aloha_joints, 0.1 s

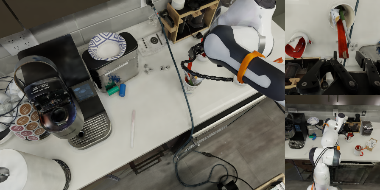R joints -1 12 -9 -100 14 129 -21, 695 -79 243, 30 11 -95, -8 99 9, 48. Camera 334 342 902, 39 -19 -90, -43 -90 0
[-0.013, 0.204, -0.157, -1.737, 0.242, 2.243, -0.369, 0.55]

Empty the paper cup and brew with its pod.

[-0.014, 0.239, -0.153, -1.735, 0.253, 2.280, -0.376, 0.54]
